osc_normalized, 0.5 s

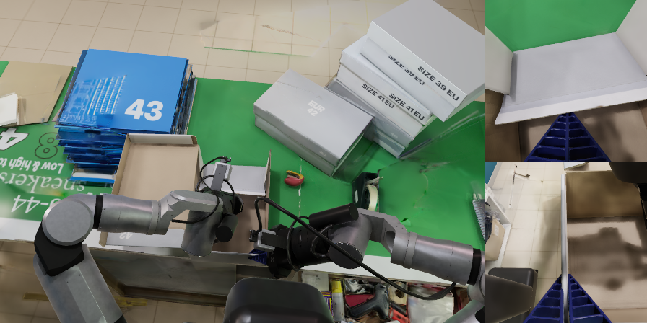R 282 15 100, -3 74 -67, 100 4 0, 7. L 459 102 58, 64 -9 -76, -14 -99 1, 0. Camera 19 28 1030, 49 3 -87, 10 -100 2

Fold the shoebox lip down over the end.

[0.000, 0.000, 0.000, 0.000, 0.000, 0.000, 1.00, 0.397, -0.016, 0.245, -0.010, -0.118, 0.179, 0.13]
